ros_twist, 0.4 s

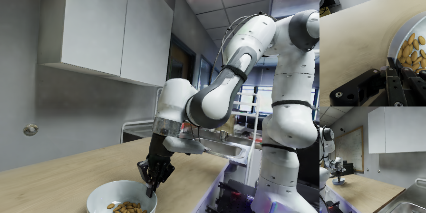R 325 361 220, 5 20 -98, 36 91 21, 6. Camera 84 736 496, 54 -84 -5, -83 -54 10

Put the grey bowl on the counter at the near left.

twist: {linear: {x: 0.000, y: 0.001, z: -0.022}, angular: {x: 0.00, y: 0.00, z: -0.01}}
gripper: {position: 0.000}
